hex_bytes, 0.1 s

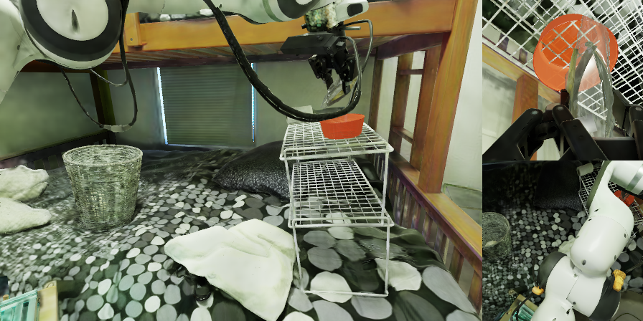R 256 44 746, 34 89 32, -58 -8 81, 46. Camera 544, -1 30 95, 100 4 0

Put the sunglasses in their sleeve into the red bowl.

7F07F6860800800800EB0
